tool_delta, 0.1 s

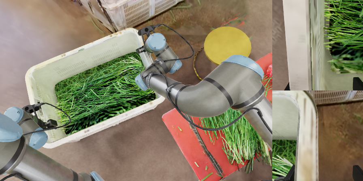R -84 1198 662, -18 89 43, 93 1 36, 88. L -614 1185 205, -1 100 -1, 93 2 37, 87. Camera 1496, -12 94 32, 99 13 0

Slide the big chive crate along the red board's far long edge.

R502501497500500500499 L500498503500500500501
